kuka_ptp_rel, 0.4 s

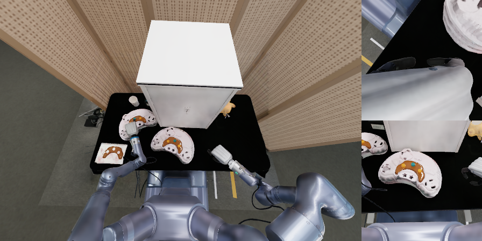R joints 35 -63 -19 -101 -94 68 -16, 271 -249 141, -12 23 -97, 78 63 6, 20, tips 6 101 107, -7 122 137, -14 88 86, -30 82 72, -47 87 66. L joints -42 -121 -15 -39 32 73 32, 510 325 48, 42 -5 -91, 80 49 34, 67, tips -14 97 127, -8 150 141, 8 84 88, 24 83 75, 41 91 65. Camera 222 -24 901, 37 -1 -93, 0 -100 2

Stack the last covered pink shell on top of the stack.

R: GRIP(19.7)
L: PTP_REL {A1 0.23, A2 0.46, A3 0.02, A4 -1.20, A5 0.02, A6 0.52, A7 0.39}
L: GRIP(22.8)
